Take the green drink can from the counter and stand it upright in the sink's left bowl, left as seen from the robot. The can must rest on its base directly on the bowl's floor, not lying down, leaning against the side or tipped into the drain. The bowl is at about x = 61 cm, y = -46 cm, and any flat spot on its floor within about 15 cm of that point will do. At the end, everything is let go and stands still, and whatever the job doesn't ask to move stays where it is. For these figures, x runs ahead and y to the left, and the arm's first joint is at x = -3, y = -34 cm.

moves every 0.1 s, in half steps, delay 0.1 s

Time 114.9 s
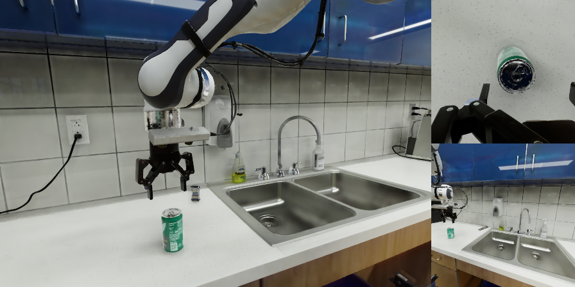C508 R467554384501600498418499442087e563440333

R490494510
R492496507
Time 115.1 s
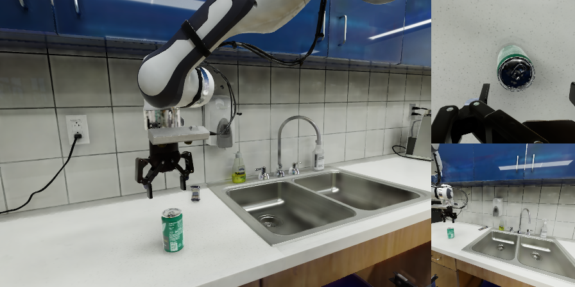C508 R467553385500600499418500443087e563440333

R496500505
hold
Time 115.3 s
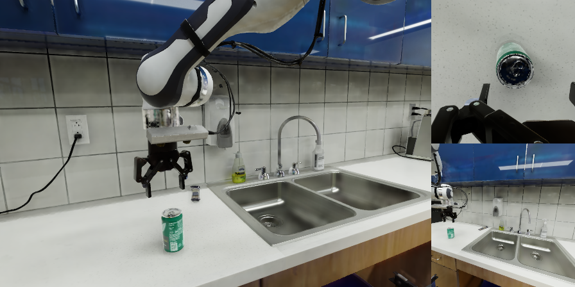C508 R466553385500600500418500443087e563440333

hold
hold
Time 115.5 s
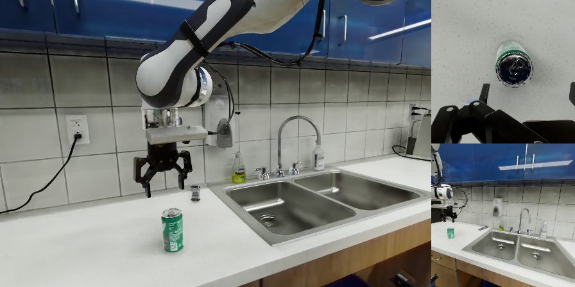C508 R466553386500600500418500443087e562441333

hold
hold
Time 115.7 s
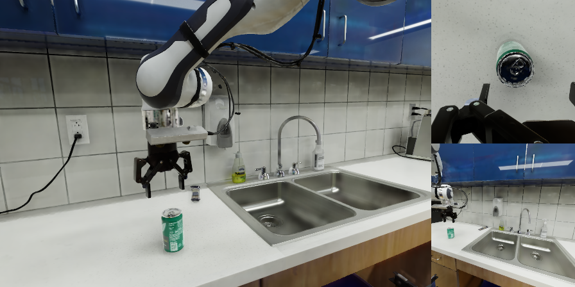C508 R466553386501600500418500443087e562441333

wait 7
R506514499
R510530503
R515556504
R518580504
